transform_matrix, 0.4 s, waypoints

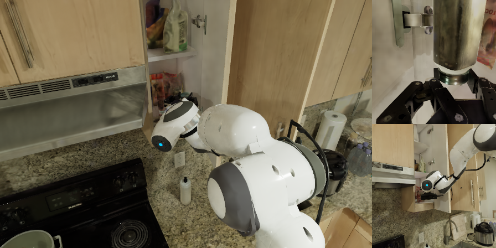R 733 -150 796, 78 -62 1, 62 78 -2, 45. Camera -134 267 1282, 75 -36 -55, -44 -90 0
matrix: -0.010 0.623 0.783 0.733 -0.022 0.782 -0.623 -0.150 -1.000 -0.024 0.006 0.796; gripper: 0.045

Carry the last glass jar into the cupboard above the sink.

matrix: 0.008 0.368 0.930 0.574 -0.010 0.930 -0.368 -0.087 -1.000 -0.006 0.011 0.846; gripper: 0.004
